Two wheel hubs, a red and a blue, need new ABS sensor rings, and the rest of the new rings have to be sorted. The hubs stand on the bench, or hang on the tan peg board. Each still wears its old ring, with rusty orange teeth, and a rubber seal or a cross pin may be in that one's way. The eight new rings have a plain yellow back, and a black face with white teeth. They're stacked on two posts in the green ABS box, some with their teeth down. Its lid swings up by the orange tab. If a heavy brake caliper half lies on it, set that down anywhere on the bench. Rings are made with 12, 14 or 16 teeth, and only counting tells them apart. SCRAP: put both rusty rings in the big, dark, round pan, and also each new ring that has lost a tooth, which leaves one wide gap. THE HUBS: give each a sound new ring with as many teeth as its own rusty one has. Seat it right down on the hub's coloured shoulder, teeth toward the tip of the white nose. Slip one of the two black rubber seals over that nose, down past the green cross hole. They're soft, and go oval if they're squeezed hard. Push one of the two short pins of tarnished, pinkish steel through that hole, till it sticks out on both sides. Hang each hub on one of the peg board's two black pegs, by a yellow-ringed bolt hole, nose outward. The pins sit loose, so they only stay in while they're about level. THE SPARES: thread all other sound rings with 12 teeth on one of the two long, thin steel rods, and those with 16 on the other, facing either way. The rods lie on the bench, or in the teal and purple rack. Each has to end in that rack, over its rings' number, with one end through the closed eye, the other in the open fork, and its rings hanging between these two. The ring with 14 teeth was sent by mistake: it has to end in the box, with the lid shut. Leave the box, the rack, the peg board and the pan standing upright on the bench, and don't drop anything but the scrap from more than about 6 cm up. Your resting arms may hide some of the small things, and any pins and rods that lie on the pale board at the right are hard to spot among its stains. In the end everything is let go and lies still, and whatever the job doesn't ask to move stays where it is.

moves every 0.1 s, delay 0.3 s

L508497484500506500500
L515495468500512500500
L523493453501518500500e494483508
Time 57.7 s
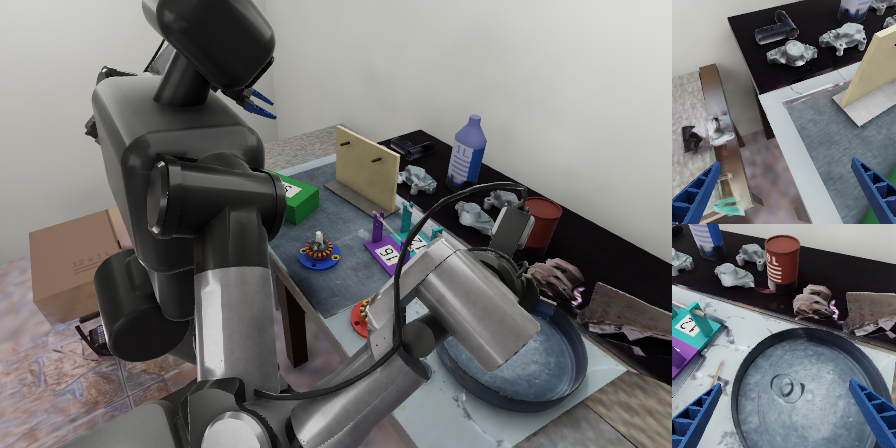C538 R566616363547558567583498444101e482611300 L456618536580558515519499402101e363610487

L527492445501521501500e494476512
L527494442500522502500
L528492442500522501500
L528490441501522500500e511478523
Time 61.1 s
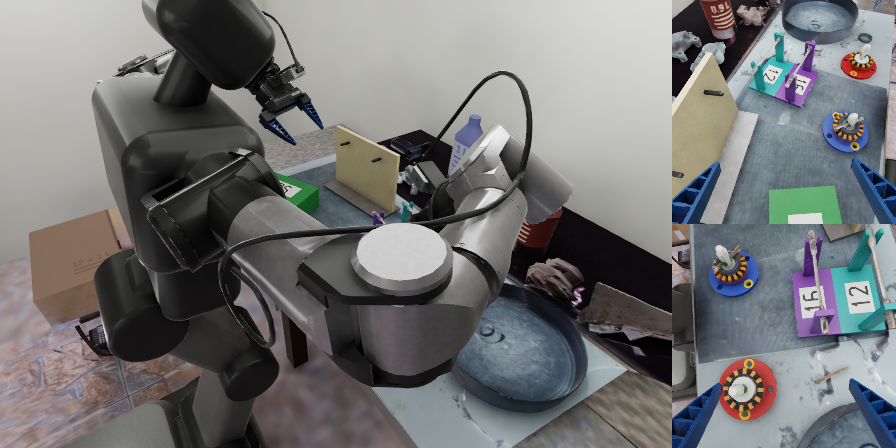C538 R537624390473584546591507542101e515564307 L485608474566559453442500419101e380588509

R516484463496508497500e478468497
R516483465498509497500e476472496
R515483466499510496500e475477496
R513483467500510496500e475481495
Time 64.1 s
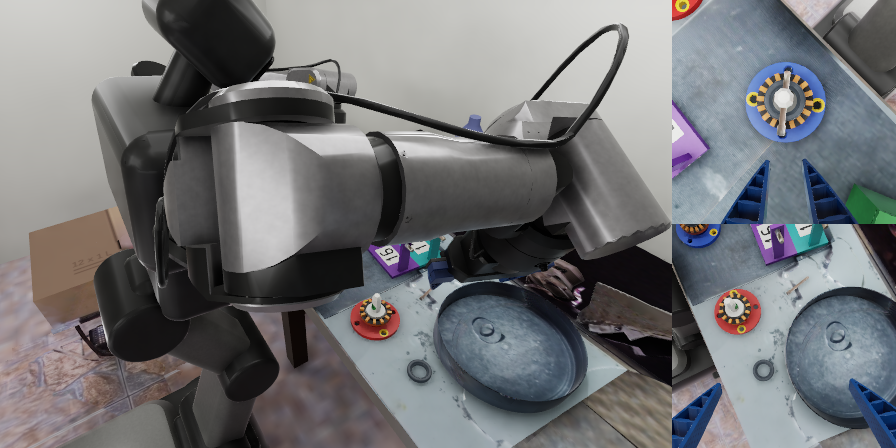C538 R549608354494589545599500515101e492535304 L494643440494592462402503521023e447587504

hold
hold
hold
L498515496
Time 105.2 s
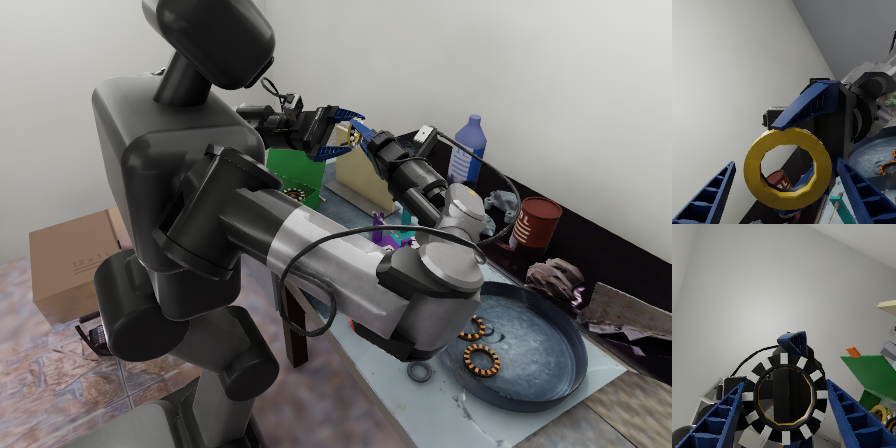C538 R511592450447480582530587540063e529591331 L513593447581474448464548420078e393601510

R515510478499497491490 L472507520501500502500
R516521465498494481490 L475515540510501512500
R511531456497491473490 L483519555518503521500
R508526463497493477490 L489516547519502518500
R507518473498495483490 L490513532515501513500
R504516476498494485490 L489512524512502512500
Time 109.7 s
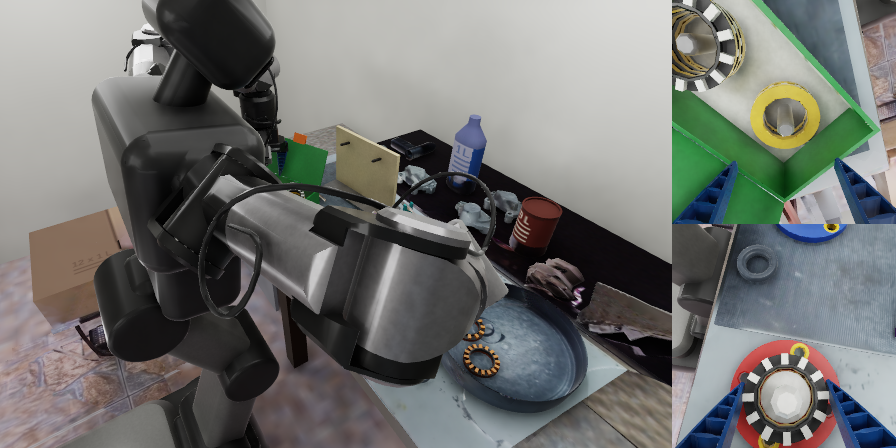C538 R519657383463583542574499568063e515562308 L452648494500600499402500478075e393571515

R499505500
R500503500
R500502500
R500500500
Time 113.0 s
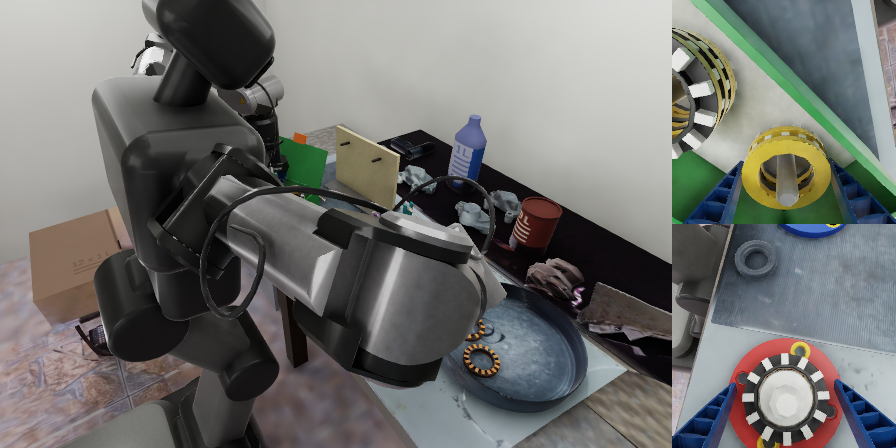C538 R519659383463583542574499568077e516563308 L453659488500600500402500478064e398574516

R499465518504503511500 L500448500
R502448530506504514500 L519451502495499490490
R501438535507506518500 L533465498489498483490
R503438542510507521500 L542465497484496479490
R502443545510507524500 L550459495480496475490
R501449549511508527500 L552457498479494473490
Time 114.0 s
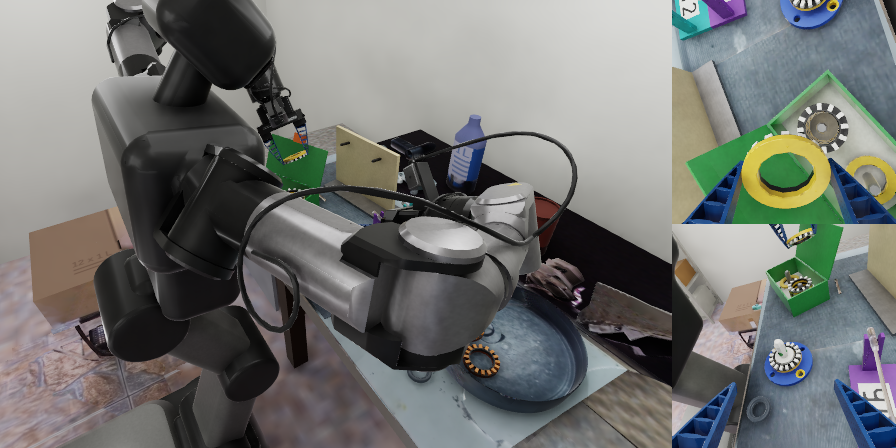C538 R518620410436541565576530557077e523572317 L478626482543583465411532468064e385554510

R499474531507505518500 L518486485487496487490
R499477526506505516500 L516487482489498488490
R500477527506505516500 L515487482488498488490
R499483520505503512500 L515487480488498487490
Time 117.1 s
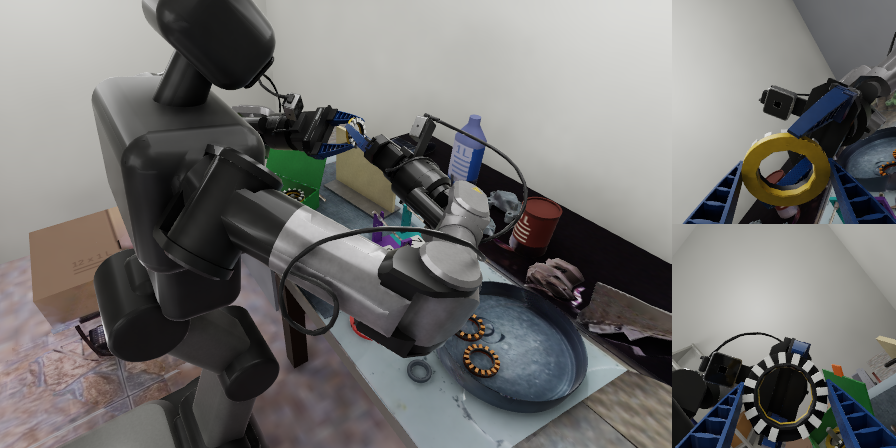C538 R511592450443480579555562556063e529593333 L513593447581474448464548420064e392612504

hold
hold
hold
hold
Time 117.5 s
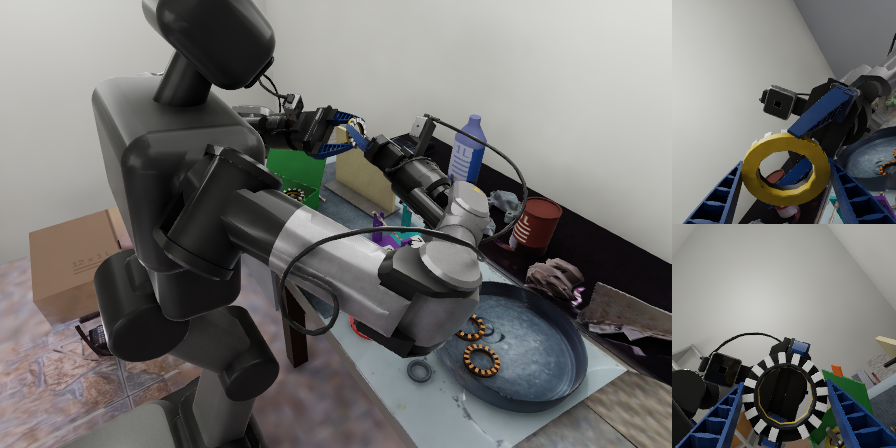C538 R511592450443480580555562555063e529593333 L513593447581474448464548420064e392612504

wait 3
L499499500500500500515
L499499500500500500515
L500500500500500500511
hold
hold
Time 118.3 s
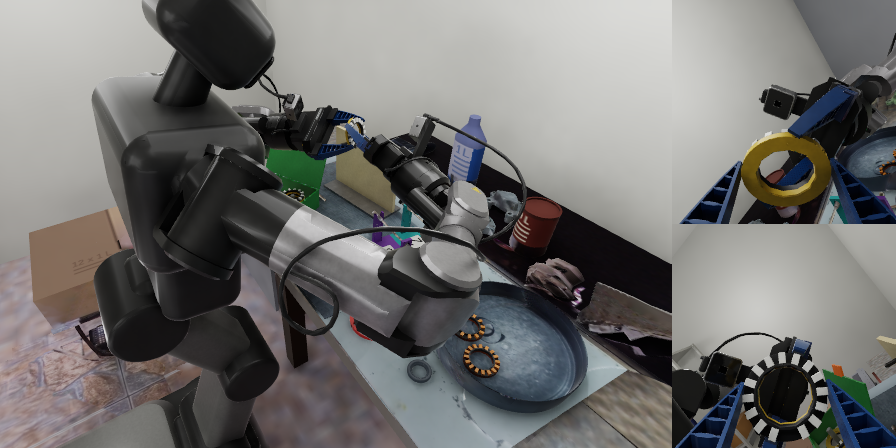C538 R510592450443480579555562556063e529593333 L513593447581474448464548420072e392612504

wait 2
R514504489497500497490 L485504509
R528508479495501494490 L471509518
R542520469490504488490 L481508514
R546530462487505484490 L495503505
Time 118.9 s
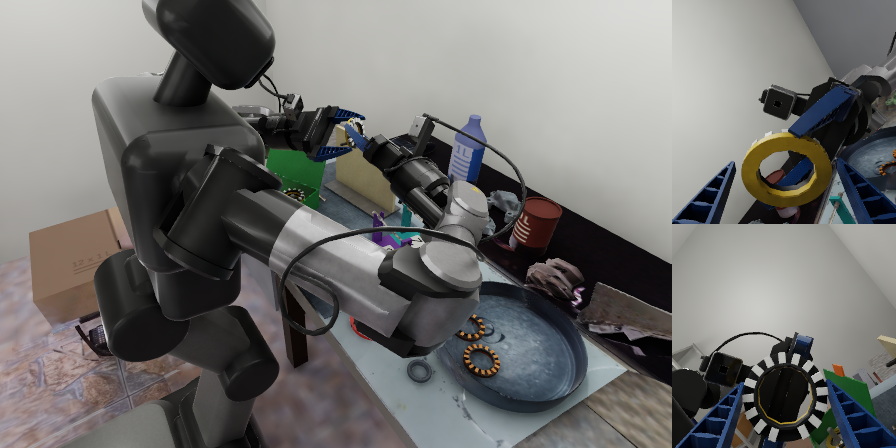C538 R511593449442481579555562556063e529592333 L512593448581474448464548420078e391612504

R549533458486505482490
R549533458486505482490
R549533459486505482490
R549533458486505482490
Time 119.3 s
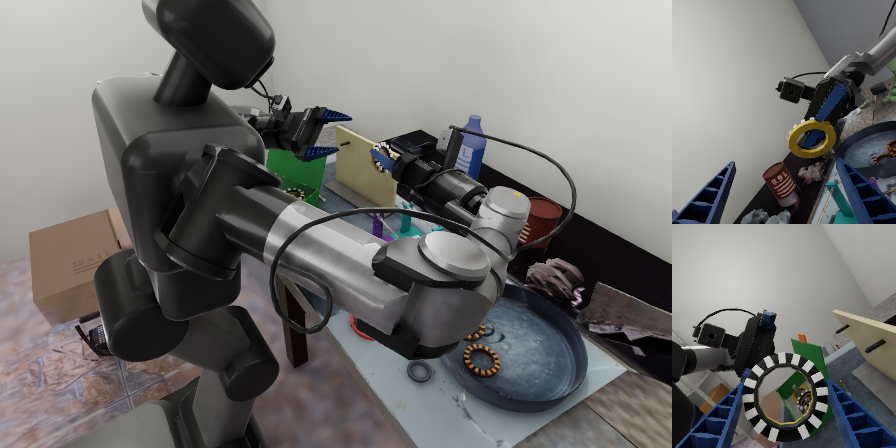C538 R526602435443503582568558545063e529584327 L506595452582474448464548420078e384609503

R549532458486505482490
R549531458486505482490
R547532458486505483490
R545533458486505483490
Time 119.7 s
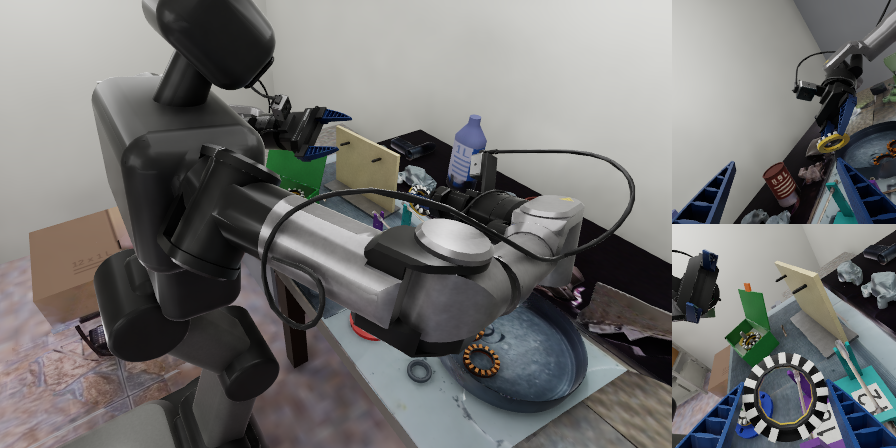C538 R546617418453534582584546529063e528577323 L506595452582474448464548420078e384609503

R533536457486505483490
R523539456486505482490
R507547452486504483490
R497551451486504484490
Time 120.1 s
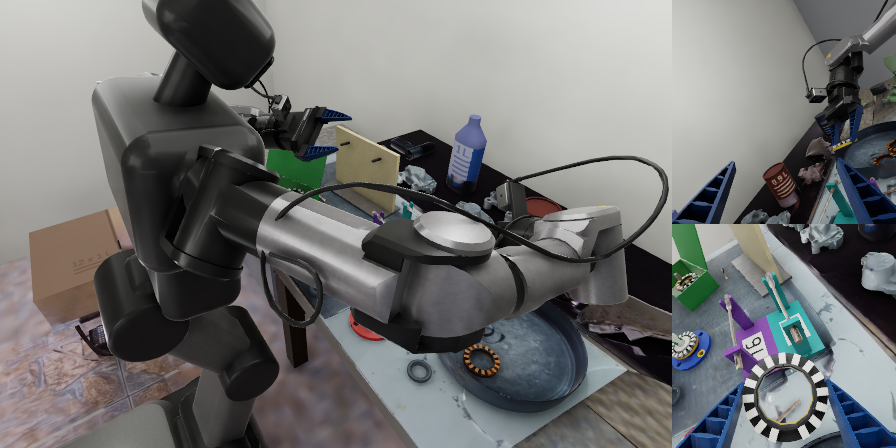C538 R564632400471560574595527515063e527573322 L506595452582474448464548420078e384609503

R492542460489503489490
R492530471492502492490
R497515485496502496514
R497504494498501500513
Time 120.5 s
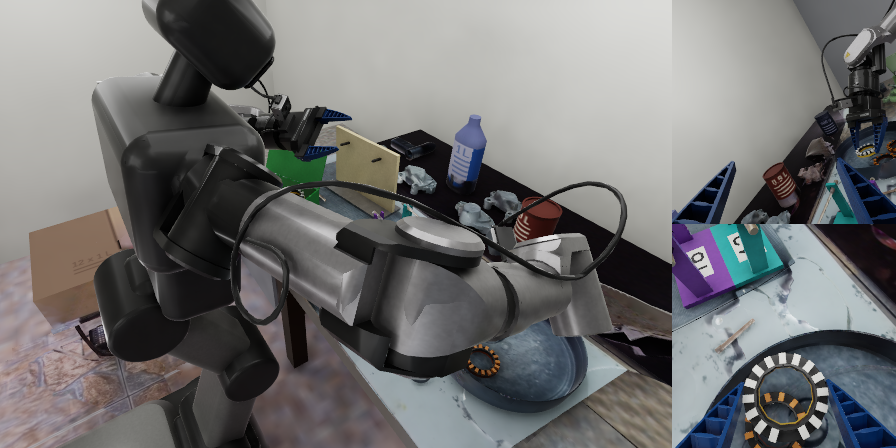C538 R568650382493578562600505506063e520568312 L506595452582474448464548420078e384609503

R501499499500500500509
hold
hold
hold
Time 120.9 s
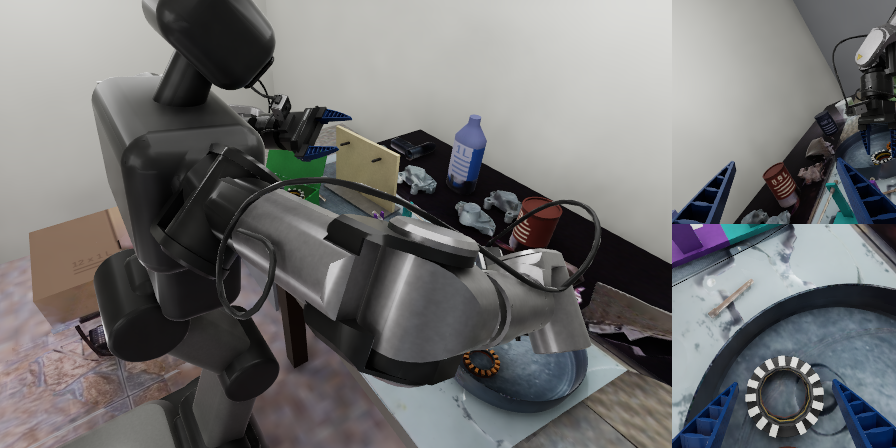C538 R566656377497582558600500504075e518566310 L506595452582474448464548420078e384609503

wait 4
R500488500 L494507504507505501500
R500475500 L488514508514510501500
R501481500 L484522515522513502500
R501494500 L481525517526516503500
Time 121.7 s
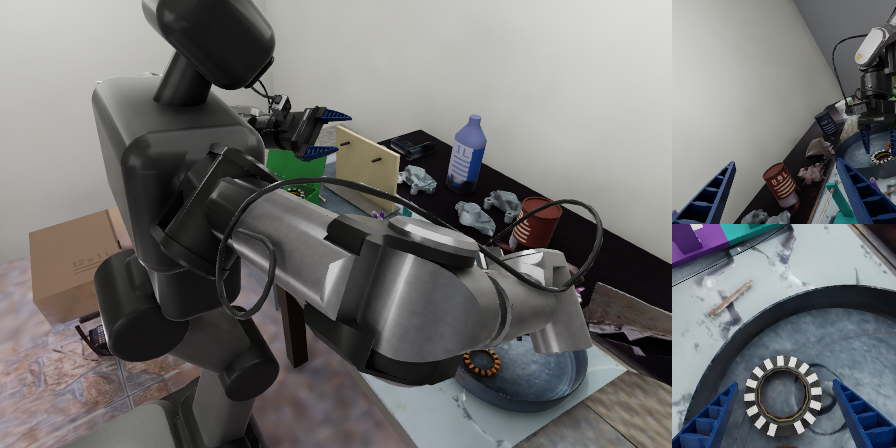C538 R567655377497581558600500505075e517565309 L505595452581475446463549421078e384607504

L480526518527517504500
L480526518527517503500
L480525519526516503500
L480524519526516503500
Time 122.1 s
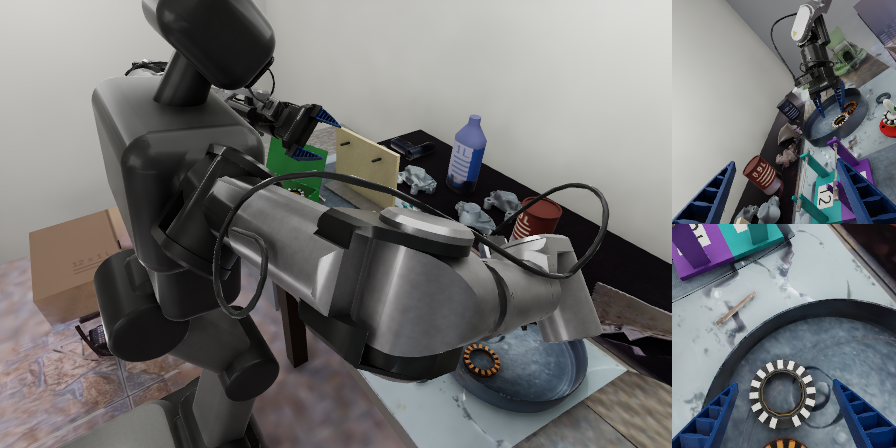C538 R567650377498581558600500504075e516562309 L498604457567498426447568450078e386589511

L480524519526517503500
L481523519526517502500
L481523519526517502495
L480523518526517503495
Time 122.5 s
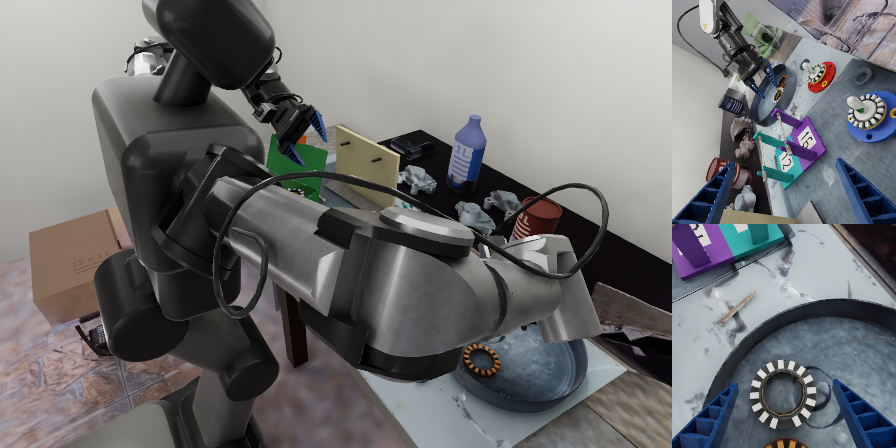C538 R567650377497581558600500505075e516562309 L488615464546532417436577494078e391578515

L480523518526517503500
L480523518526517502500
L480523517525518502500
L479523517525518503500
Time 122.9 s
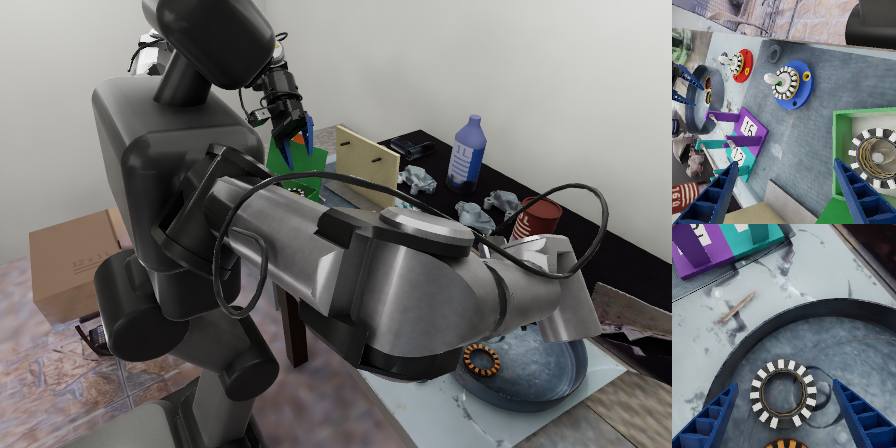C538 R567650377497581558600500505075e516562309 L479625472523564427437567539074e397573516

L479523517526517503500
L479523517526518503500
L479523517525518503500
L479523516525518503500e509491500
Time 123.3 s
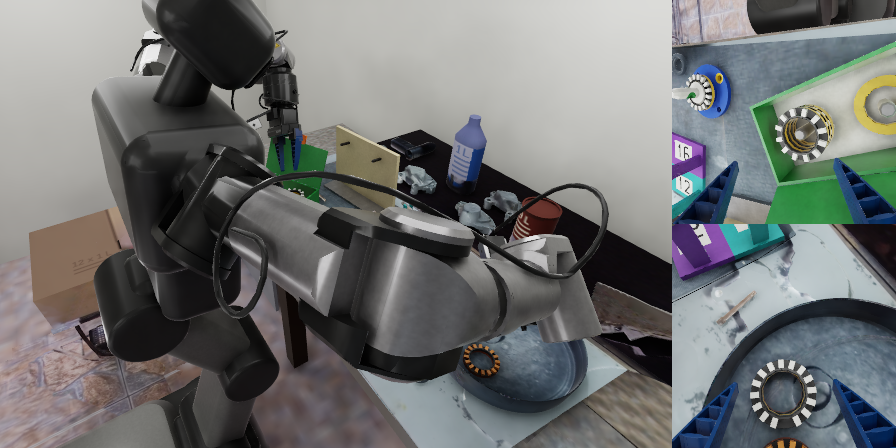C538 R567650377497581558600500505075e516562309 L470636480504588453450542576074e401571517

L483518512519514503500e508490500
L488512509513510502500
L495506505507505501500
L498502499
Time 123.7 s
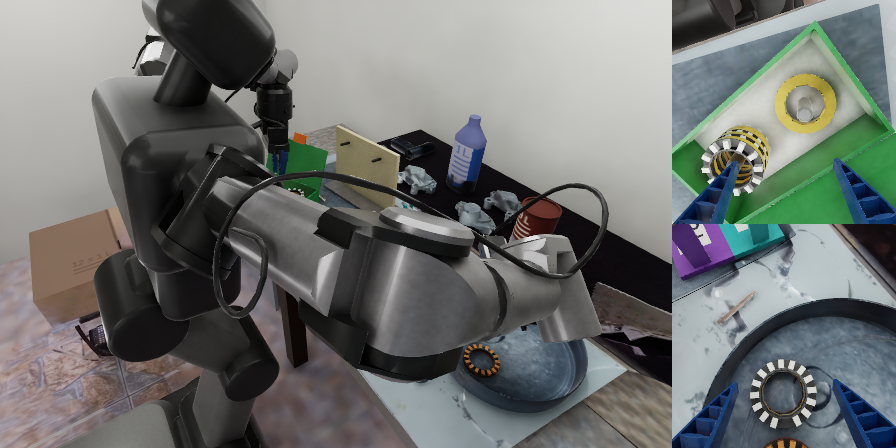C538 R567650377497581558600500505075e516562309 L461645488493599489470509595074e404569517

hold
hold
hold
hold
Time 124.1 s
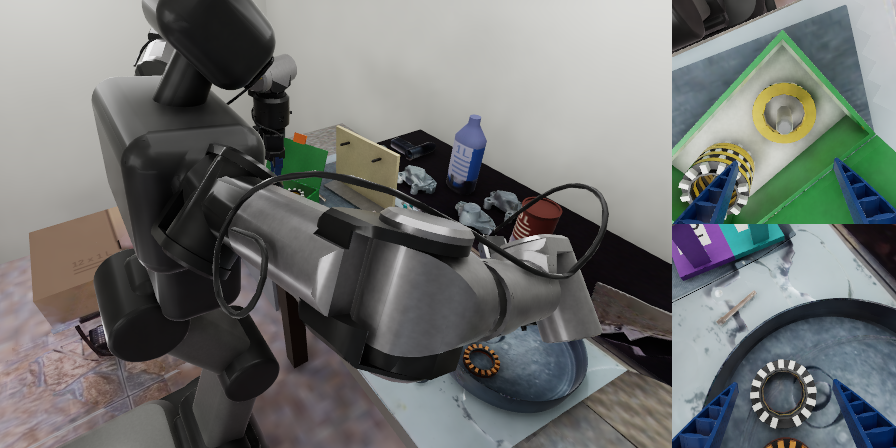C538 R567650377497581558600500505075e516562309 L459647490492600498476500597074e405568517

L490505498
L479510495
L481522496
L490532498
L496529498e503507501
L497521498e504503501
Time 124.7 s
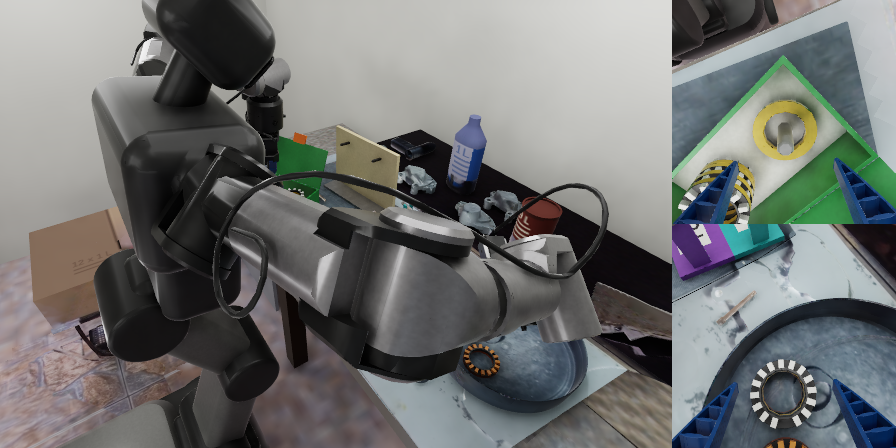C538 R567650377497581558600500505075e516562309 L455650489492600499477499597074e402567516

L500511501
L499507500
L499504501500499500481
L499502501500499500481
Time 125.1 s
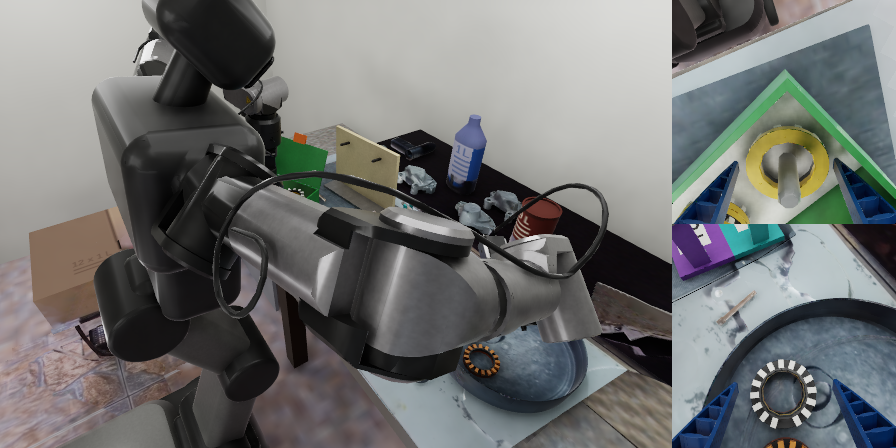C538 R567650377497581558600500505075e516562309 L453660488492600498477500597073e402570517

L500501500500500500489
L500501500500500500491
L500501500500500500491
L500501500500500500490
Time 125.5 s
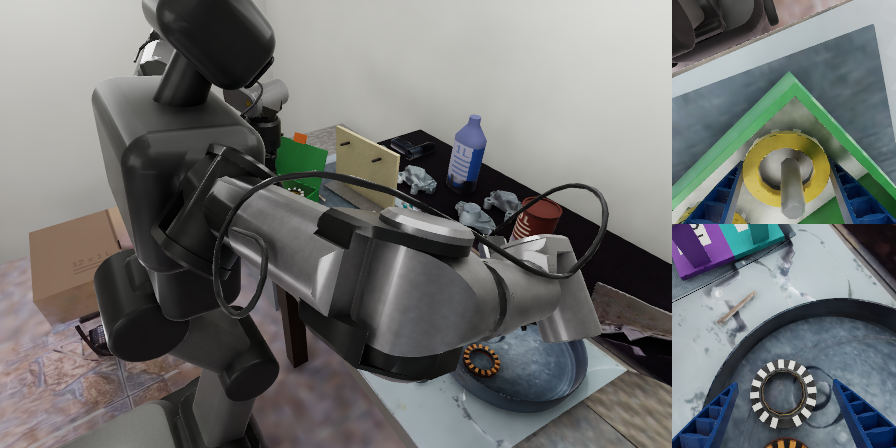C538 R567650377497581558600500505075e516562309 L453661488492600498477500597063e402570517

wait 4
R491490512504502507500 L500485500
R481480524509505515500 L500469500
R474470536514506521500 L503461502
R469466541517507525500 L503461502
R468464543517508526500 L514468494492496497490
R467465542517507527500 L525474486485491495490
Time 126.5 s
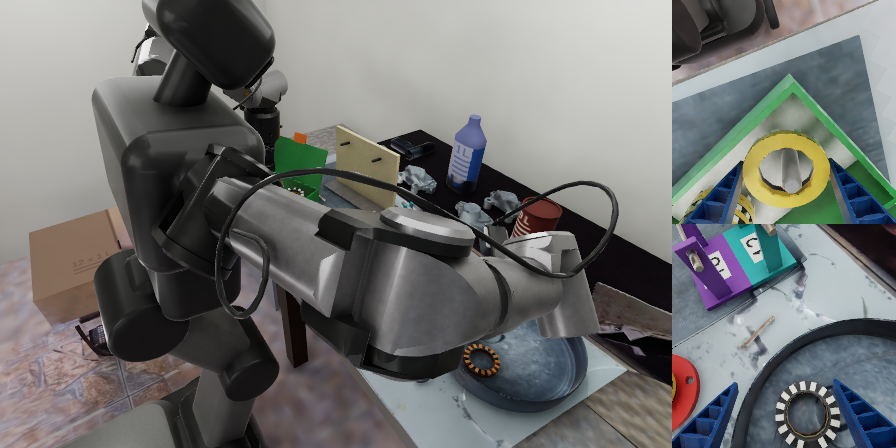C538 R561644383488575566599516500075e517563309 L452654488490600498476500597064e401566516

R465465543517507527500 L534471480479487494490
R465466542517507528500 L540467475475485493490
R465466542517507528500 L543465474473484492490
R466467541516508527500 L542465473473484493490
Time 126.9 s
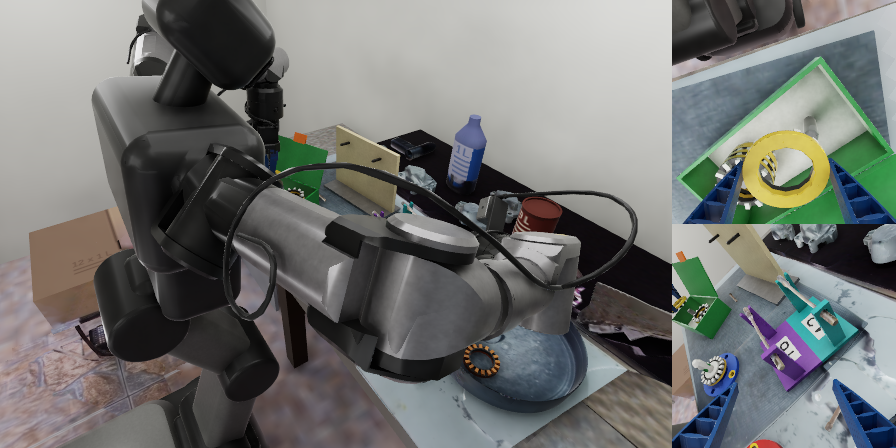C538 R547628402473547584585553498075e518566310 L458641483495598481468516593064e400562515

R465466541516507527500 L542465474473484493490
R464466541517507528500 L542465474473484493490
R464466542517507528500 L541466475473484494490
R464466541517507528500 L540465474472484493490
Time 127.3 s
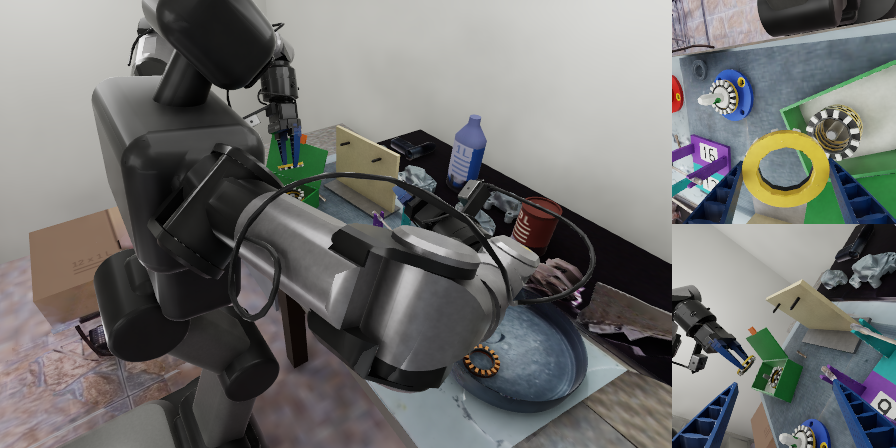C538 R534613420471512595558581507075e519570310 L475626471512583446453553570064e401563516

R472473531513505522500 L540465474472484493490
R479482521509503516500 L540466475473485494490
R491491511505502507500 L539466474473485494490
R496497503 L539466474473485493490
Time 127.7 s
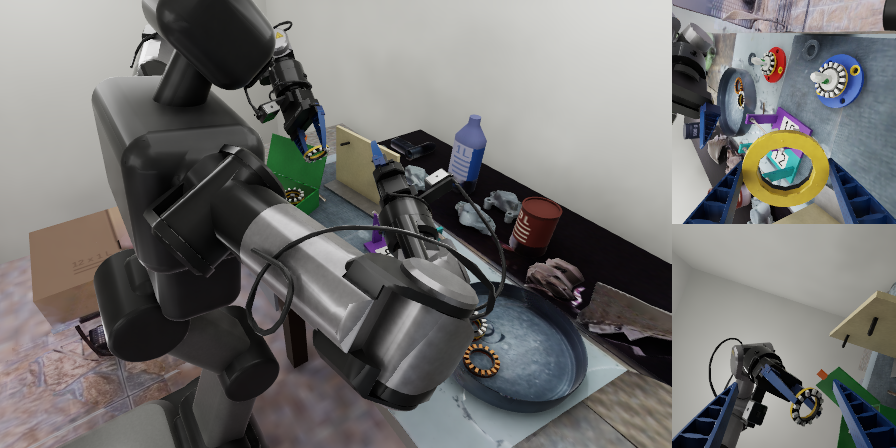C538 R520598437483479596525594525075e519581312 L493611460535553423447579530064e402568516

L529474480479489495490
L519481486485492497490
L510490494493496498490
L502497498e501509499
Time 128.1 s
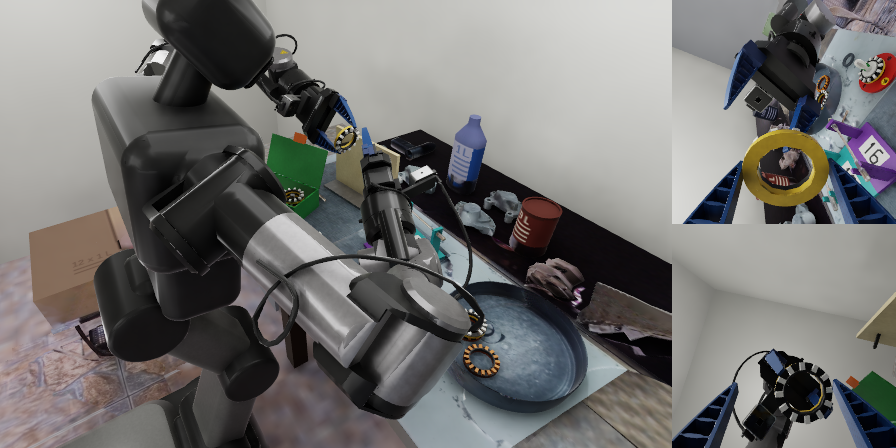C538 R516595441488471595516594530075e519588313 L509597449556518419453587487064e404578517

Le500505499
hold
hold
hold
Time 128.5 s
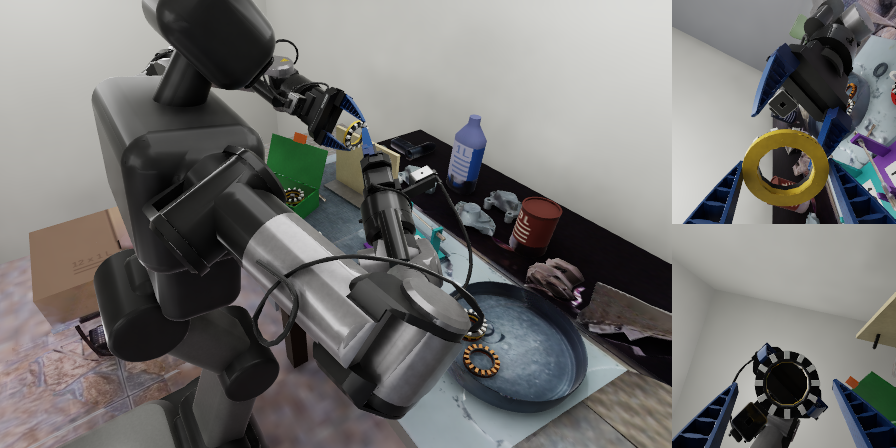C538 R516595441488471595516594530075e519588313 L512594446560509420455586476064e405583517

hold
hold
L498508502504497508490
L496517504509494515490
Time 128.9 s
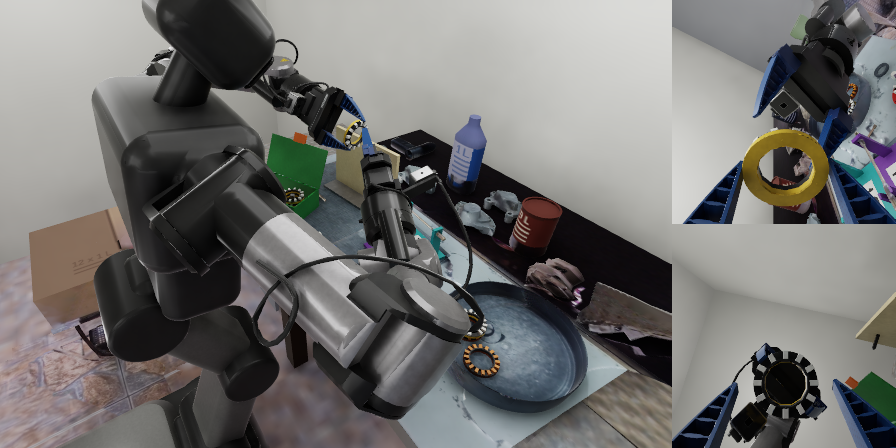C538 R516595441488471595516594530075e519589313 L512594446560509420456586476064e405582517

L494520504511495515490
L494519503510496513490
L495519503510495513490
L495519503510495513490
L495520503510496512490
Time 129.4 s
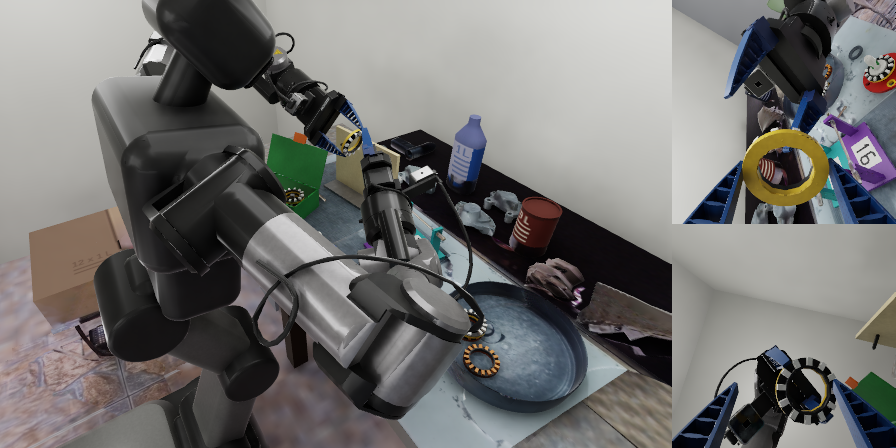C538 R516595441488472595516594530075e519589313 L511600448562529427441578481064e404571517

L495522503509496512490
L494523503509496513490
L494524502509497513490
L492537504513495519490e528492497
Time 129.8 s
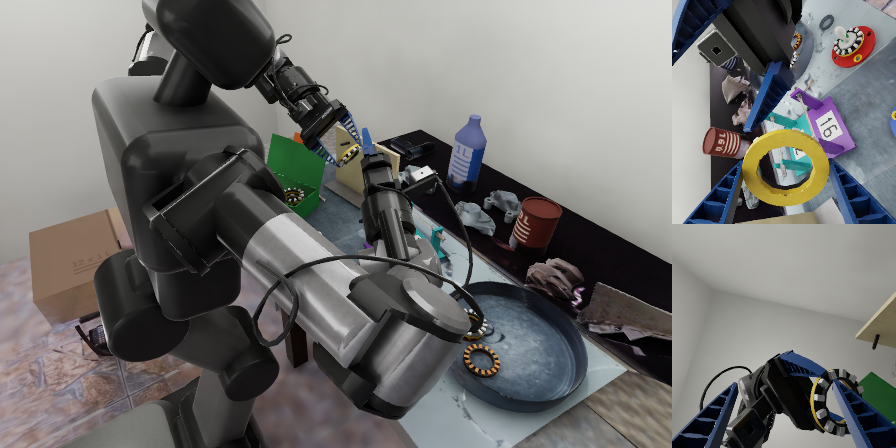C538 R516595441488472595516594530075e519589313 L509609450559550437428567485064e407560516

L490550506517492525490
L490554507518492526490
L490554507518492526490
L490554507518492527490
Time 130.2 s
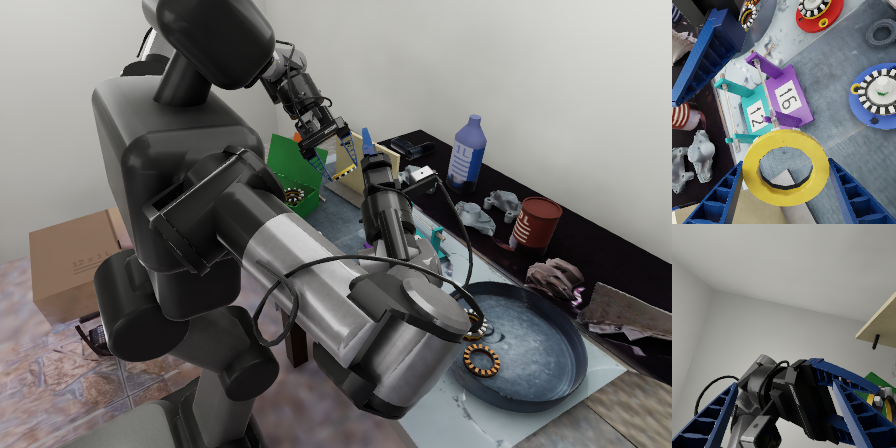C538 R516595441488472595516594530075e519589313 L506623452548574452413548487064e416556513

L489554506518492527490e565518473
L492541505514494520490e549522477
L494530501508496514490
L497524502504497507490
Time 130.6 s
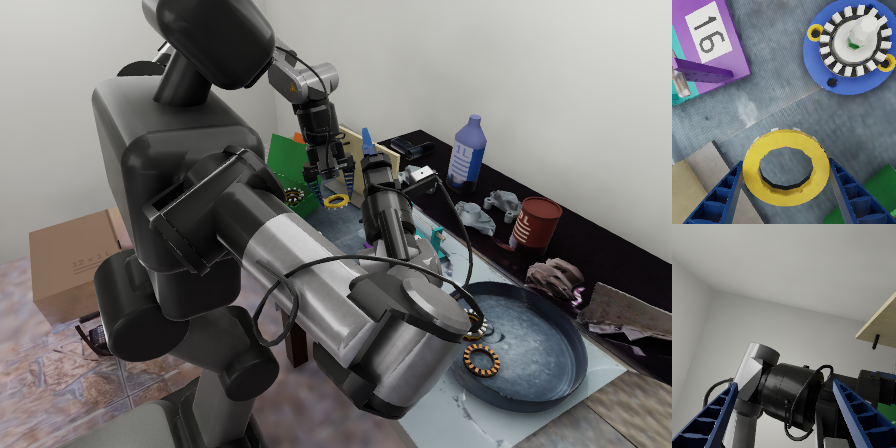C538 R516595441488472595516594530075e519589313 L501646456518596480403515483064e440555506

L498525501501499503490
L499518501
L498511500
L499505500501500500515
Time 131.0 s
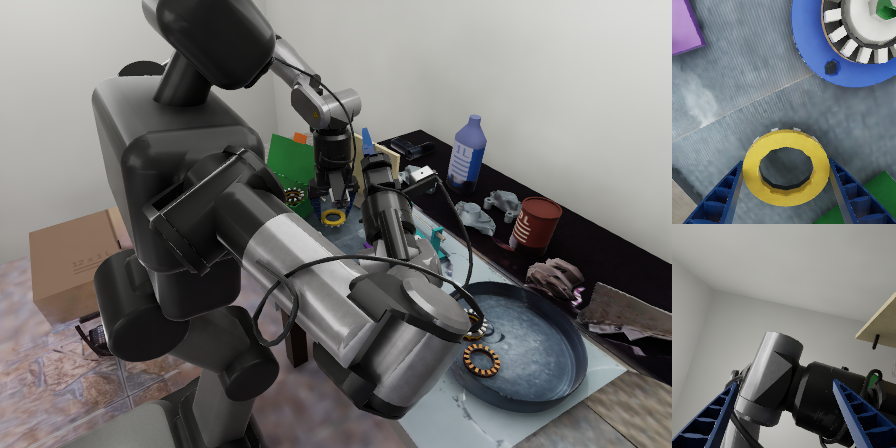C538 R516595441488472595516594530075e519589313 L500658457502600491402500479064e453562499

L499503500501500500515
L499501500500500500511
hold
hold
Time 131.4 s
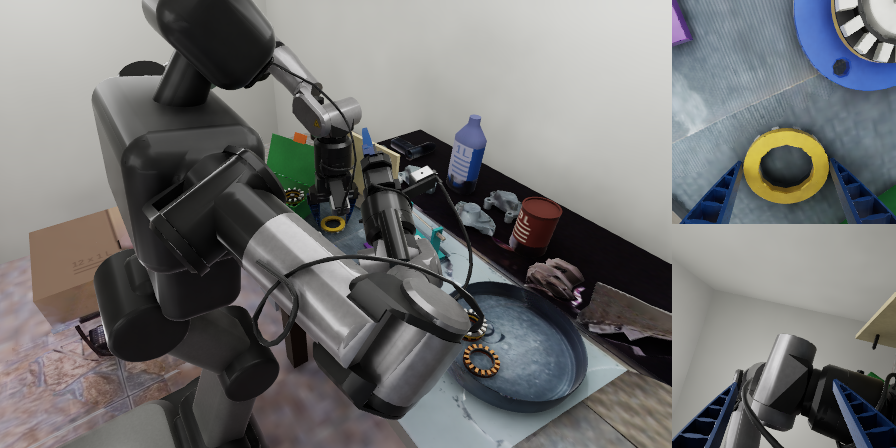C538 R516595441488472595516594530075e519589313 L499662457502600491402500478072e454564499

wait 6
L498483501
L496466503
L491451510
L483446517
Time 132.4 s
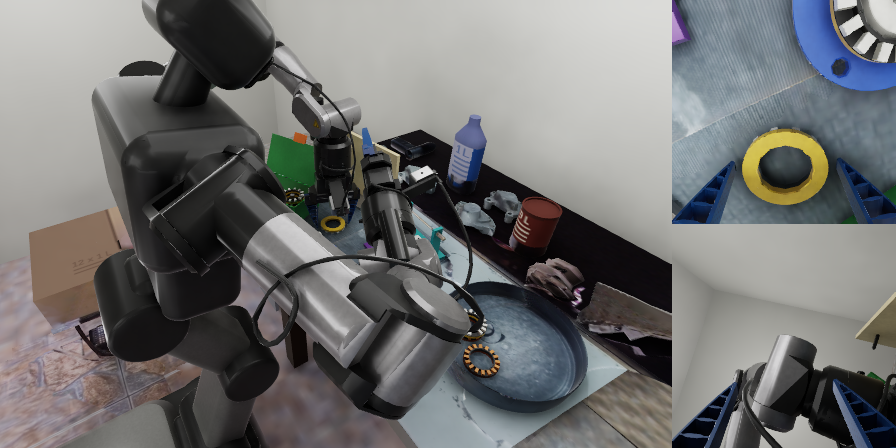C538 R516595441488472595516594530075e519589313 L499661457501600491402499478078e453563500

L472461527
L463478533e448492524
L455497538e444502524
L455508538
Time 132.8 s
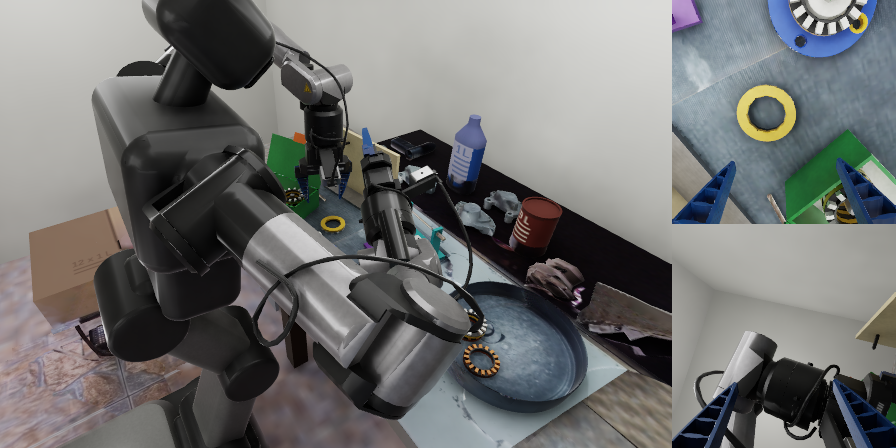C538 R516595441488472595516594530075e519589313 L492643463501600491402499478078e443554504

L465515529500499500495
L477517519500499500495
L489510508
L496503502
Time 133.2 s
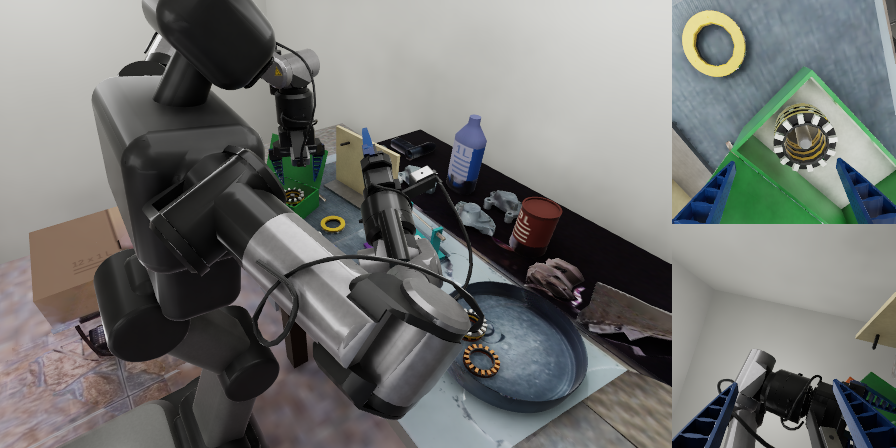C538 R516595441488472595516594530075e519589313 L476642478502600492402500478077e422553512

hold
hold
L502512489
L504525479
